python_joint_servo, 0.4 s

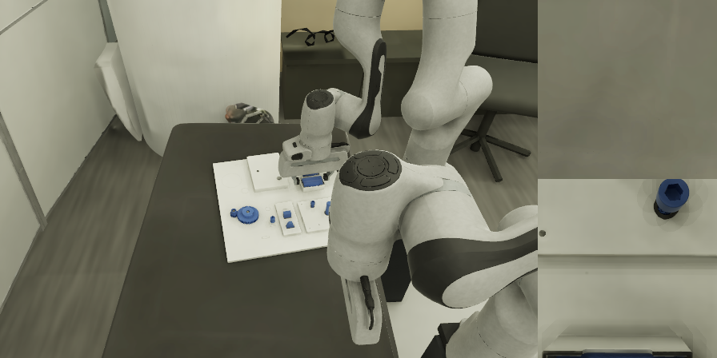R joints -59 19 32 -162 -75 170 -7, 302 -289 45, 0 1 -100, 99 16 0, 78. L joints -1 -37 -1 -160 1 119 44, 318 245 304, -6 3 -100, -1 -100 -3, 77. Camera 469 584 919, -3 -71 -71, -100 4 0
right.servo_j([-1.022, 0.335, 0.565, -2.820, -1.309, 2.967, -0.115])
right.gripper.move(0.078)
left.servo_j([-0.013, -0.649, -0.014, -2.785, 0.016, 2.076, 0.769])
left.gripper.move(0.077)

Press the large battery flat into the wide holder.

right.servo_j([-1.069, 0.283, 0.610, -2.856, -1.229, 2.971, -0.187])
